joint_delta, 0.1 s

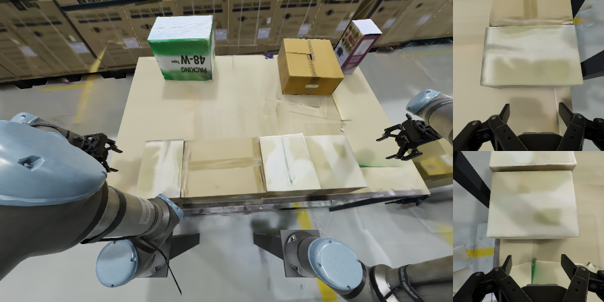R joints -128 -116 -92 -75 104 -133, 410 -708 242, -2 33 -94, 100 5 0, 88. L joints -36 -90 -125 -70 78 143, 355 477 233, 2 -33 -94, -100 -5 0, 87. Camera 82 -1 905, 44 0 -90, 0 -100 0

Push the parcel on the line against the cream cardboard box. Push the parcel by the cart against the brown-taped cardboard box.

R498508512480499498500 L503513513475501502500
